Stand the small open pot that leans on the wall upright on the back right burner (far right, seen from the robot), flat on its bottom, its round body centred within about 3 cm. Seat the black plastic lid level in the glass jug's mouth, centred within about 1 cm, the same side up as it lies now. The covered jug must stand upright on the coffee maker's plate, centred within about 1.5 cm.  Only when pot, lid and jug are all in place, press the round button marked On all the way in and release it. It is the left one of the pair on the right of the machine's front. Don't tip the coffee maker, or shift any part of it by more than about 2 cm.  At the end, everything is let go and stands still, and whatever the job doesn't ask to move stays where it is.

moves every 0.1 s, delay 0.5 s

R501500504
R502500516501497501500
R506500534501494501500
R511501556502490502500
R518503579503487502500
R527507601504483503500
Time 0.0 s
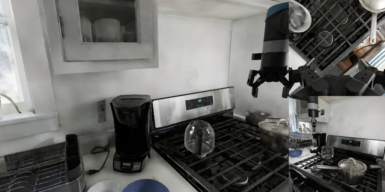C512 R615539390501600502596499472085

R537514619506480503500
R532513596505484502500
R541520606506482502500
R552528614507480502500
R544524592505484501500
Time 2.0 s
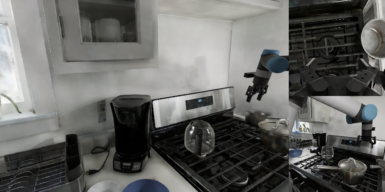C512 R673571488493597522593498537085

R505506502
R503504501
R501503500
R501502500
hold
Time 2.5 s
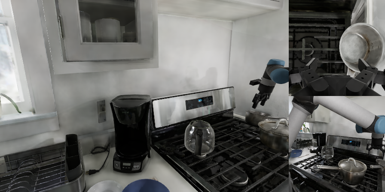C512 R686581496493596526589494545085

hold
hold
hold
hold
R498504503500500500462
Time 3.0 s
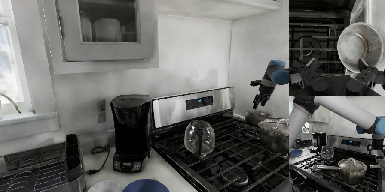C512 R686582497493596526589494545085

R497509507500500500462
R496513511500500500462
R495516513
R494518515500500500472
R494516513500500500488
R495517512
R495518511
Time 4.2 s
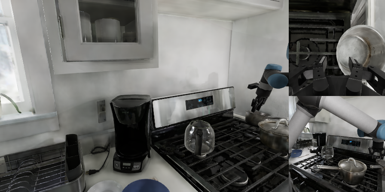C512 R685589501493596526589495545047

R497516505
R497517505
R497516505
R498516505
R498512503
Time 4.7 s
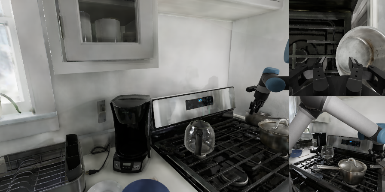C512 R685594503493596526589495545047

R498508502
R498504501500500500460
R498502501500500500460
R498501500500500500460
R499500500
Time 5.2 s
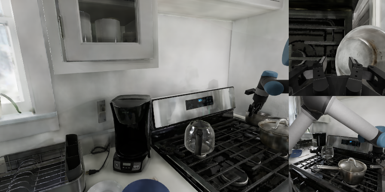C512 R684599505493596526589495545047

R499499500500500500464
R499499500499500500479
R501499500499500499493
R501499500500500500493
R500493499500500500493
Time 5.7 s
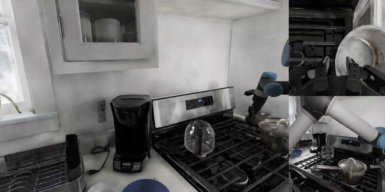C512 R684600505493596526589495545028

R498487499
R497482499
R497477499
R496473499
R496471499
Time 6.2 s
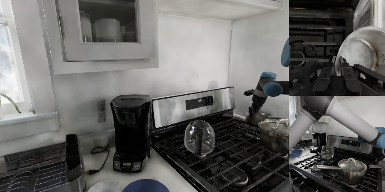C512 R684600505493596525589495545007

R496470499
R496469499
R497474500
R497474500
R497474500
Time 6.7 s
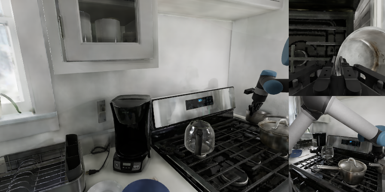C512 R683596504492597525589496545007

R497472500
R497470500
R497469500
R497469499
R497473499
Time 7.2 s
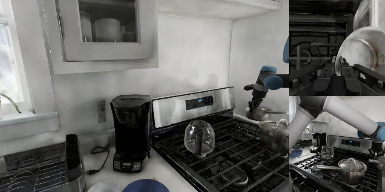C512 R682589504492597525589496545007

R498478500
R499484500
R499488501
R500491501
R500492501
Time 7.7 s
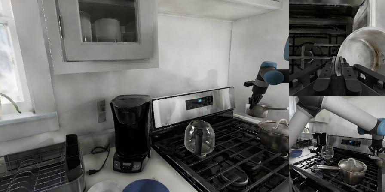C512 R681583503492597525589496545007

R500492501
R500493501
R500495501
R500497500
hold
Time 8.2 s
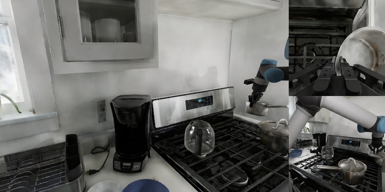C512 R680580503492597525589496545007

hold
hold
R500502500
R500502500
R500502500
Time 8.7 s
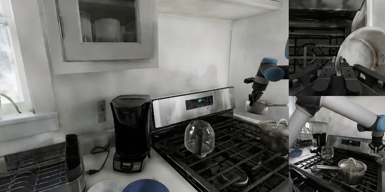C512 R681578504493596526589495545007

R500502500
R500502500
R500502500
R493504498499501499493
R475510494499504498493
R451519487499509496493
R425526478499515493493
R405530467501519492493
R394532457502522491493
R395530451505523491493
R407525451506521492493
R428518458506517494493
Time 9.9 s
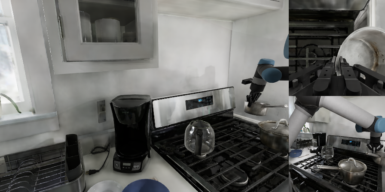C512 R673581502496597525591493541007

R453510470504511496493
R473505481503507497493
R486501490502504499493
R494499495
R497498498
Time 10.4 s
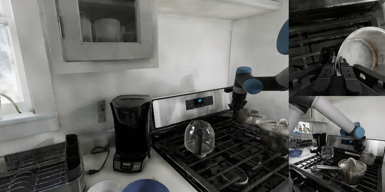C512 R645590492509596527596485522007

R499498499
R500498499
hold
hold
hold
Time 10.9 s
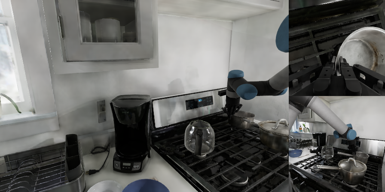C512 R636593486513595529597482514007

hold
hold
hold
R500507501
R500513501501500500493
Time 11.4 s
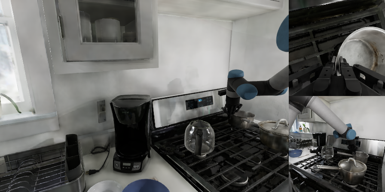C512 R636592486514595529597482514007

R500516501
R500521500
R500524500502500500493
R500520500
R500517500
R500514500
R500513499
R500513499
R500511499
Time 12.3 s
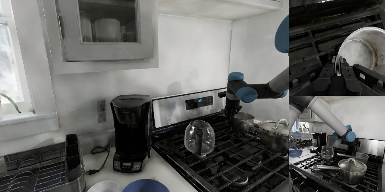C512 R636596486514594531597481513007

R500508499
R500506500499500500540
R500505500499500500540
R500504500499500500540
R500503500499500500540
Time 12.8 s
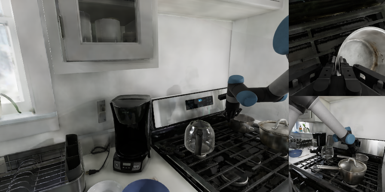C512 R636599486514594532597481513007

R499496498500500500532
R498489496500500500517
R497483494
R497478493
R497478493
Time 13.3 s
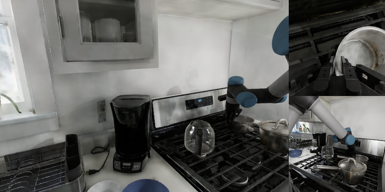C512 R636601486514594531597481513030

R496477492
R496476492
R496475491
R496475491
R496477491
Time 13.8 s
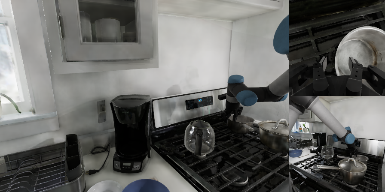C512 R636597485514594531597481513047

R497482493
R497487495
R498492497
R498494498
R499496498
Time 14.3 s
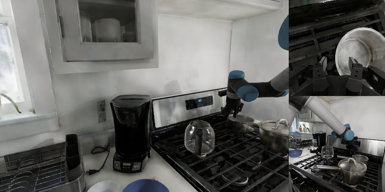C512 R635592483514594531597481513047

R499496499
R499497499
R499498499
hold
hold
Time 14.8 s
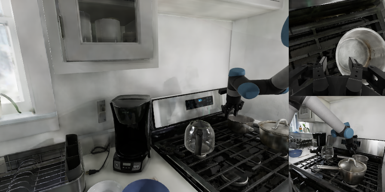C512 R634589482514594531597481513047

hold
hold
hold
R481492491499497501500
R431470464498490504500
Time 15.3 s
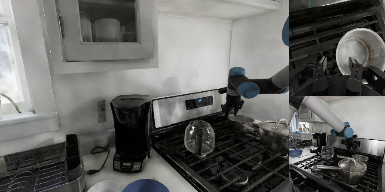C512 R634588482514594531597481513047

R370441420496480507500
R379445424496481507500
R405457437497485506500
R385446402495480507500
R413459421496485506500
R387444375494478508500
R414456398495483506500
R437468421496487505500
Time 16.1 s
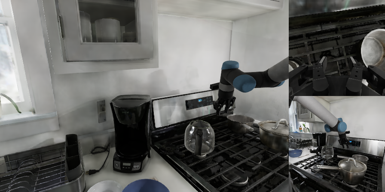C512 R608576468505595530595487527047

R437465404495485505500
R446469409495486504500
R458475425496488503500
R472483447497492502500
R485491470498495502500
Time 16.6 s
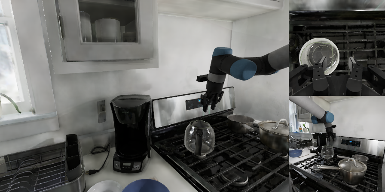C512 R581564443494596526590494543047

R492496485
R496498493
R498499497
hold
hold
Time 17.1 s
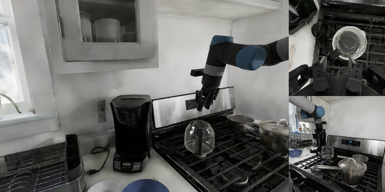C512 R566555420488597521584499554047

hold
hold
hold
R497505503499500499500
R487517508496499497500
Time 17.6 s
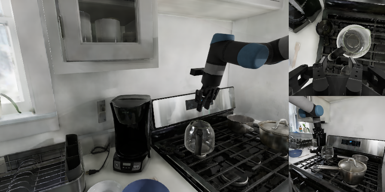C512 R564554417486597520583500555047

R473536514491497493500
R457559520486495490500
R443580521483494487500
R435597519481493485500
R434605514481492484500
R440602507483493485500
R454584503486494487500
R469558500491496491500
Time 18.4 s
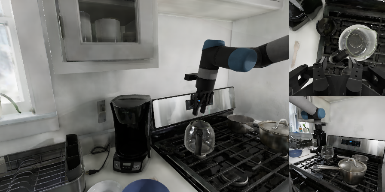C512 R557564421491599511582501558047

R482535500495498494500
R490519500497499497500
R495509501
R497505501
R498502501
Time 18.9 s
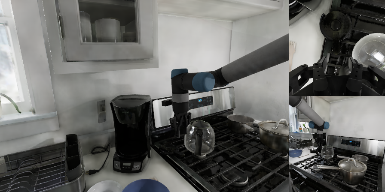C512 R540592424505600493577500564047

R499501501
hold
hold
hold
hold
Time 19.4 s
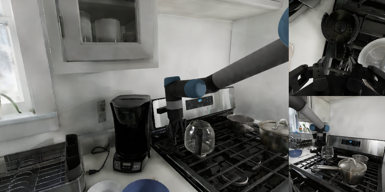C512 R538597424508599490577500564047

R500506500
R500512500
R500518500
R500522499
R500524499
R500526498
R500521498
R501522498
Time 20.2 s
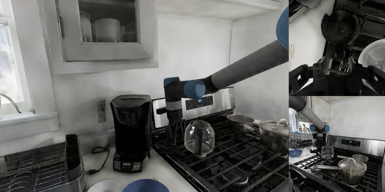C512 R538598425508599490577500564047

R501522498
R501524498
R501522499
R501521499
R501517499
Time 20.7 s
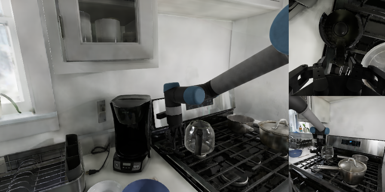C512 R537605425508599491577500564047

R501515498
R501511498
R501508498
R501505498500500500460
R501503499500500500460
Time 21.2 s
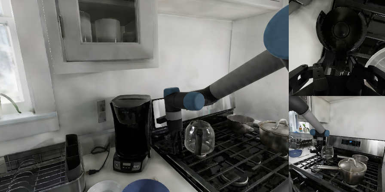C512 R537610425508599491577500564047

R501502499500500500460
hold
R500500500500500500464
R500499500500500500478
R500499500500500500478
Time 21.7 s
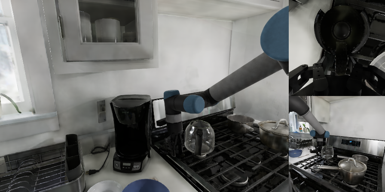C512 R537613425508599491577500564047

R500498500500500500478
R500492500
R500486500
R500481500
R499476501
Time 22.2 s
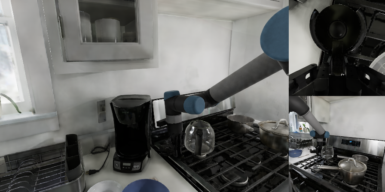C512 R538613424508599490577500564022

R499473502
R498472502
R498471502
R498475502
R498475502
R499475502
R499473502
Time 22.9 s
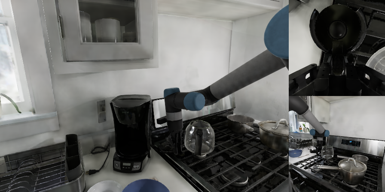C512 R538608424508599490577500564022

R499472502
R499471502
R499470502
R499470502
R499475502
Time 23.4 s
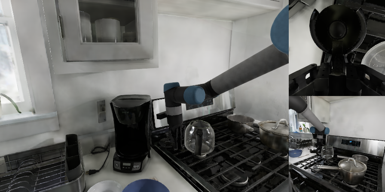C512 R538603424508599490577500564022

R499475502
R499474502
R499473502
R499471502
R499471502
